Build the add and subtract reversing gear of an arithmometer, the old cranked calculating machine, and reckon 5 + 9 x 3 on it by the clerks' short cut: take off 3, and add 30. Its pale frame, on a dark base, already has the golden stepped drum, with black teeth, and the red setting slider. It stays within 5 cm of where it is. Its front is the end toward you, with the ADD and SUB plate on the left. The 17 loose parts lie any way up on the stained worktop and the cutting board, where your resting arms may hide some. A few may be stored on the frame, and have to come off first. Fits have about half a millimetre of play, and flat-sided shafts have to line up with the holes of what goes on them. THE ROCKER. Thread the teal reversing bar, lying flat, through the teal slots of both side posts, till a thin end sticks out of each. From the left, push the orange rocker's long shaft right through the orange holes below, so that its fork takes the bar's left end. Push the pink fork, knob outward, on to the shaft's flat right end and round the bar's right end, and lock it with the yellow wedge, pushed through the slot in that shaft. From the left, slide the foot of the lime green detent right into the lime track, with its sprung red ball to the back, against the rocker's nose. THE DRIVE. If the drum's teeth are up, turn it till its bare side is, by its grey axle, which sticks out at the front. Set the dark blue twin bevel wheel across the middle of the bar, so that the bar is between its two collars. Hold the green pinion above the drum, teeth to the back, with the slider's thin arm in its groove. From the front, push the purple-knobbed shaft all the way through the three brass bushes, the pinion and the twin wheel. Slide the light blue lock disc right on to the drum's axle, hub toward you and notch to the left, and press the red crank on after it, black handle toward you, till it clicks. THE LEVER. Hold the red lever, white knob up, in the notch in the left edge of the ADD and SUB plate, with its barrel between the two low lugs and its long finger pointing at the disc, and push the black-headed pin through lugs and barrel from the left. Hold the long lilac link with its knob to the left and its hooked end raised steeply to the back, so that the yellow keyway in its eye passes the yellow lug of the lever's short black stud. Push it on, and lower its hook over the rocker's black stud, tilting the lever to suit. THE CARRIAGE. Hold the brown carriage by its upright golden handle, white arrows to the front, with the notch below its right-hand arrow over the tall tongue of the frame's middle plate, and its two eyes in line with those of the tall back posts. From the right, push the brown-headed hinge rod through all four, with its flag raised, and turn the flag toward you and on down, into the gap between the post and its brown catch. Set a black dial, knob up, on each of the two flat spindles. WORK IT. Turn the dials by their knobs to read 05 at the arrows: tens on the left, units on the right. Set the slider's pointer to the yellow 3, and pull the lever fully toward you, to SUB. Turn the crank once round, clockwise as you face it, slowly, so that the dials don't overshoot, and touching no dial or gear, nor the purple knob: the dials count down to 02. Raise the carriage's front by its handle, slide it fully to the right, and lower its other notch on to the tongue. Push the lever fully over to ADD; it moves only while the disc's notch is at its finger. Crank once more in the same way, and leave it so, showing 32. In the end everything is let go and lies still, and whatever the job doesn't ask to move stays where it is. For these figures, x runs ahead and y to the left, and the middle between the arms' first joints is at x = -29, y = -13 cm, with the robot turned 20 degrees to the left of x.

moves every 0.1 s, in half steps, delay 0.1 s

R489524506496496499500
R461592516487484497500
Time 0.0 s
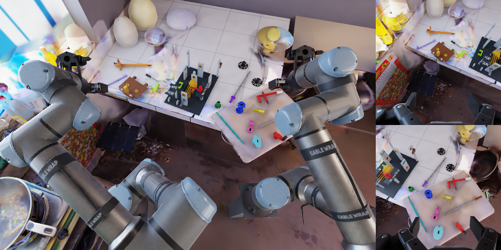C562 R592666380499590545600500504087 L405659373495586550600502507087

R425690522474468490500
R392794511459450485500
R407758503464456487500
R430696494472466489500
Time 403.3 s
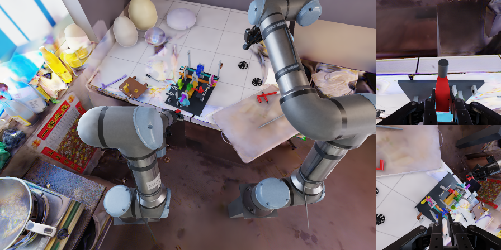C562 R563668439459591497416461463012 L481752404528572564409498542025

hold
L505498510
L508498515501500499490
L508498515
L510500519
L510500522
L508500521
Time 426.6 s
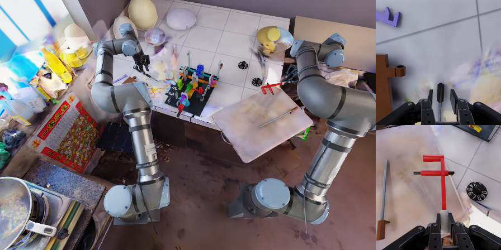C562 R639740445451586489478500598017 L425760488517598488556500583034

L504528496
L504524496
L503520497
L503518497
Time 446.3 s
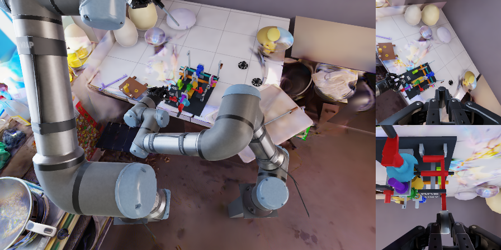C562 R466722428540537584410499543017 L475591405517579559573450546013

R500518500
R500518500
R500518500
R500516500
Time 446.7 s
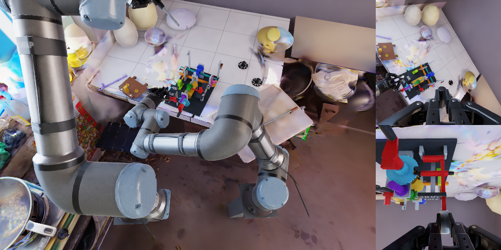C562 R466724428540537584410500543017 L475591405517579559573450546013

R500516500
R500514500
R500514500
R500514500
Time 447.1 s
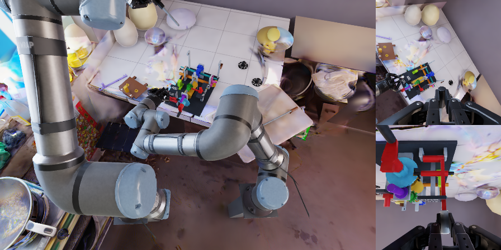C562 R466725428540537584410500543017 L475591405517579559573450546013

R500514500
R500512500
R500512500
R500512500
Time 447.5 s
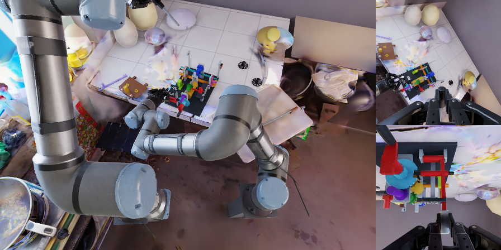C562 R466726428540537584410500543017 L475591405517579559573450546013

R500512500
R500512500
R500512500
R500512500
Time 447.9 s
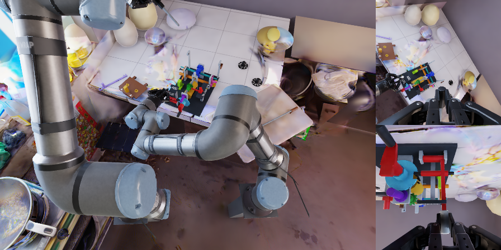C562 R466727428540537584410500543017 L475591405517579559573450546013

R500512500
R501510501
R501508501
R500508500
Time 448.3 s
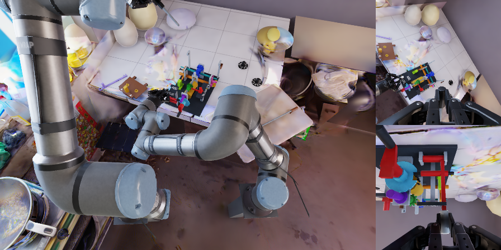C562 R466728428540537584410500543017 L475591405517579559573450546013

R500506500
R500506500
R500504500
R500504500
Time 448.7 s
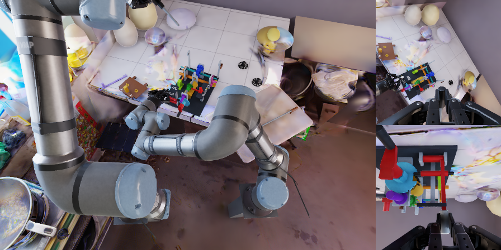C562 R466728428540537584410500543017 L475591405517579559573450546013

hold
hold
hold
R501500499500500500514
R501500499500500500512
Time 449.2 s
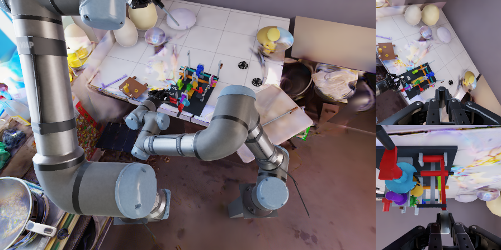C562 R466729428540536584410500543017 L475591405517579559573450546013

R501500499500500500512
R501500499500500500512
R500500500500500500511
hold
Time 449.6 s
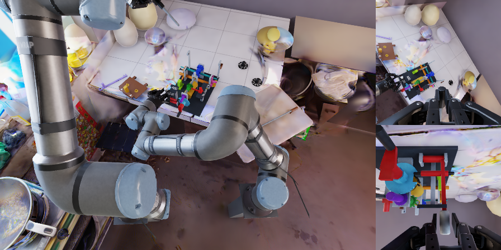C562 R466729428540536584410500543030 L475591405517579559573450546013

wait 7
R495494490
R492490479
R487486470
R484482464
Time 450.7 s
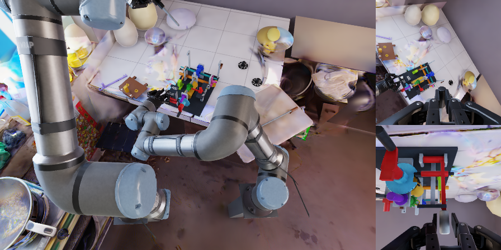C562 R465729427540536584410500543029 L475591405517579559573450546013

R487482467
R491482465499486499500
R495482463497474497500
R504484469497460495500
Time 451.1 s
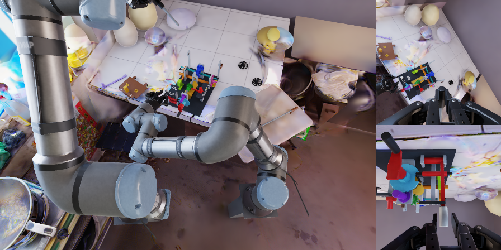C562 R464727423539536585409500541029 L475591405517579559573450546013

R510484474498450493500
R517486478498444493500
R522486482499440492500
R523486483498438490500
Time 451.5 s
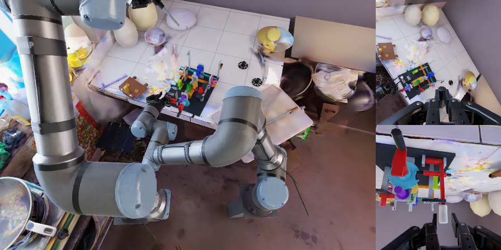C562 R464726420523537590403503524029 L475591405517579559573450546013

R524486482498436490500
R526486483498436490500
R526486483499436492500
R519488488501450493500
